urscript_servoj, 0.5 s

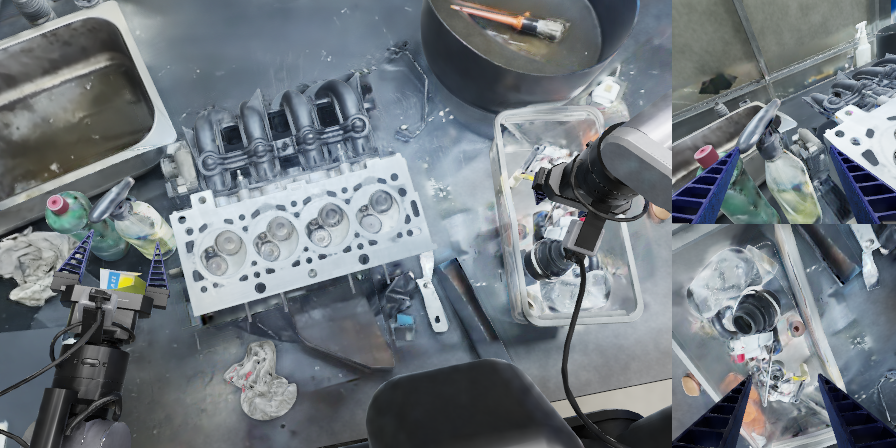R joints 27 -134 -34 -103 56 -70 -35, 360 -341 186, -2 2 -100, 50 86 0, 67. L joints 23 47 28 -134 73 22 122, 423 332 240, 95 -29 -5, -30 -91 -30, 91. Camera 140 71 1034, 30 -6 -95, -20 -98 0
servoj([0.4759, -2.3425, -0.6004, -1.7968, 0.9735, -1.2202, -0.6097]) # right
rq_move(91) # right
servoj([0.4049, 0.8170, 0.4972, -2.3433, 1.2796, 0.3775, 2.1233]) # left
rq_move(31) # left

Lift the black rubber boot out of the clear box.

servoj([0.4386, -2.2764, -0.4816, -1.7776, 0.8858, -1.2647, -0.5444]) # right
rq_move(92) # right
rq_move(28) # left
